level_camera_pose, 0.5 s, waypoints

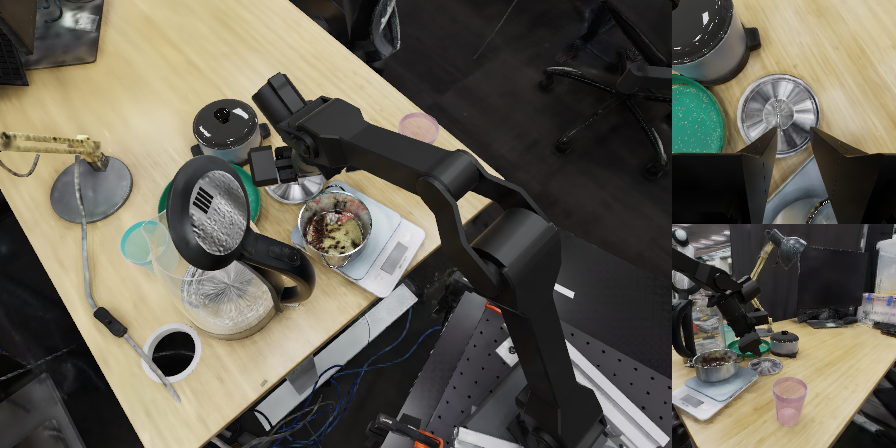R -52 625 435, -14 88 45, 97 4 23, 30. Camera 698, 0 89 46, 100 0 0
R487656359486588545597504523030

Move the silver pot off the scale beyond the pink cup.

R504641343491593535599512493030
